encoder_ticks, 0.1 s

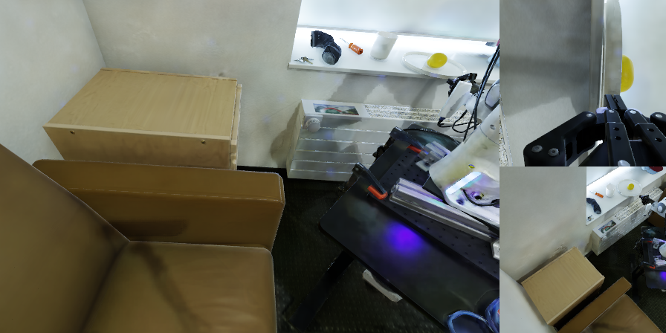R joints -77 53 -10 -120 142 95 -80, 180 -629 14, 69 -72 -8, 6 -6 100, 0. Camera 110 639 449, 45 -51 -73, -70 -72 7
1166,2646,1929,680,3663,3129,1133,0

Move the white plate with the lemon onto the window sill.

1163,2642,1934,677,3663,3133,1132,0
